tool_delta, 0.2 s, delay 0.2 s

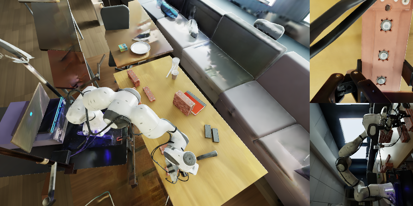R 183 1094 140, -1 100 0, -30 -1 95, 61. Camera 1173, 1 84 54, 100 -1 0

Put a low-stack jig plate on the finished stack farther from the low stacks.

R501501509500500500465
